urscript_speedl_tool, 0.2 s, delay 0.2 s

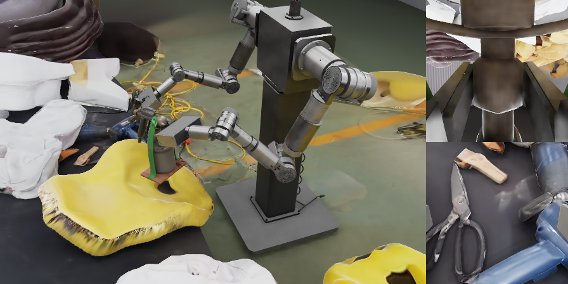R -388 1086 1811, -77 59 -23, -29 0 96, 78. L -204 879 1370, -77 29 57, -59 2 -81, 26. Camera 1597, 0 56 83, 100 0 0

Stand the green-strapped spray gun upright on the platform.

speedl(in_tool([0.000, 0.000, 0.000, 0.00, 0.00, 0.00]), a=5) # right
rq_move(2) # right
speedl(in_tool([0.000, 0.270, -0.031, -0.54, -0.05, -0.17]), a=5) # left
rq_move(255) # left
